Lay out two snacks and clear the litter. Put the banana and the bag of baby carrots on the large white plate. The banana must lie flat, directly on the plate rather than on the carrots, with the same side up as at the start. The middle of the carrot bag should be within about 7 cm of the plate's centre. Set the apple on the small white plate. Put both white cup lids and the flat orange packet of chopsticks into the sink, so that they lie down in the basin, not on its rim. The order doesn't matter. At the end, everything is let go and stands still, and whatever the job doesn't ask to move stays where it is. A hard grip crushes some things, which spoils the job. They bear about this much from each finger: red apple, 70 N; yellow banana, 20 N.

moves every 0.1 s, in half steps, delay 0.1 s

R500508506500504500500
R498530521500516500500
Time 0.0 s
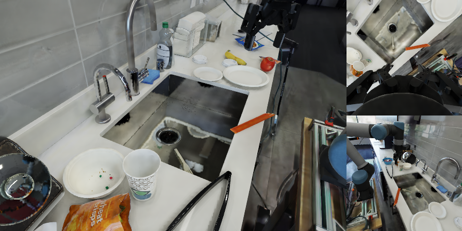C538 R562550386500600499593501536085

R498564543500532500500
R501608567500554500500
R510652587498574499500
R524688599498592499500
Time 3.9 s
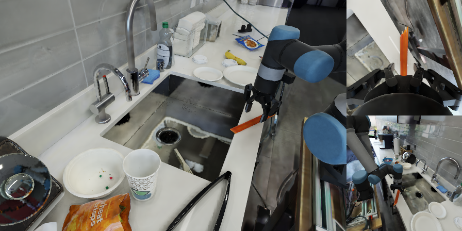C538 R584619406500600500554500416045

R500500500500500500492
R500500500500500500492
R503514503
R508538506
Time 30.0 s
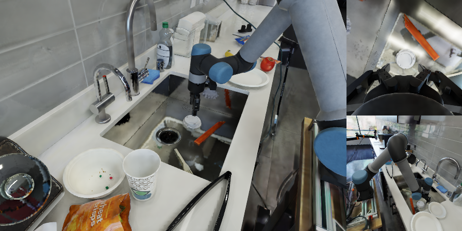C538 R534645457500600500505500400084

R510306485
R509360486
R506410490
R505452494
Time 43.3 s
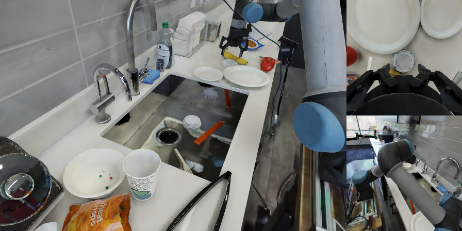C538 R588617534500600500401500513084

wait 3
R500520500
R501556498
R501574498
R503570497
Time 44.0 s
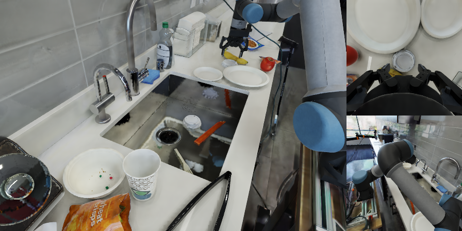C538 R588619534500600501401499513084

R503554497
R503536497
R501524496
R500518497
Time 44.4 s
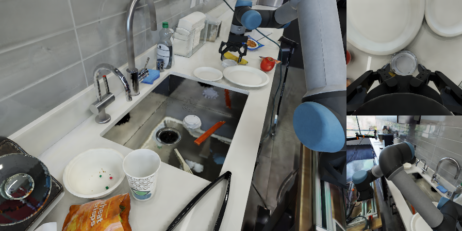C538 R588624534500600501401499513084

R500514497
R500510497
R500504500
hold
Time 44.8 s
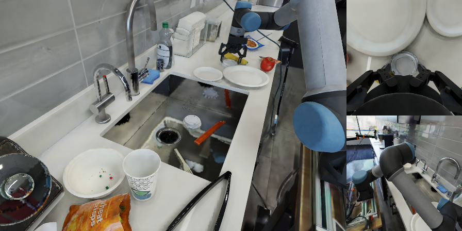C538 R588626534500600500401500513084

hold
R500496500
R500496500
R499496502
R499496502
R499496502
R499496502
R499496502
R499494502500500500493
R500494503500500500493
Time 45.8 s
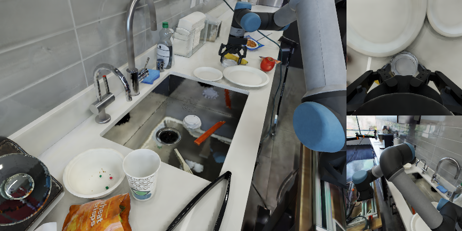C538 R588627534500600500401500513084

R500496503500500500493
R500494503
R496484505
R492474504
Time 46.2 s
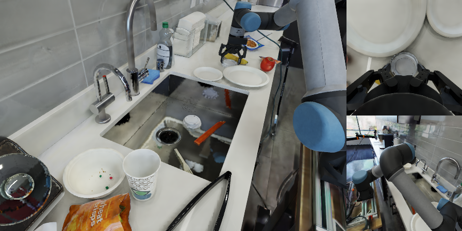C538 R588627533500600499401500513081

R489464504
R486456504
R485454503
R483452504
